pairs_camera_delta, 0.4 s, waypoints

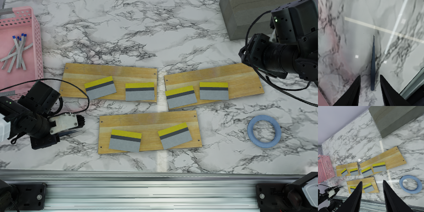R 217 -121 668, -24 -21 95, 89 33 30, 42. L -316 82 835, 1 26 96, 27 93 -26, 41. Camera 849, 1 -30 -95

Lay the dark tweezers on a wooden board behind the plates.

R: grip=+1 | L: position x=-2 y=+7 z=+7 rotation rx=-2.3 ry=-1.5 rz=+0.4 grip=+1
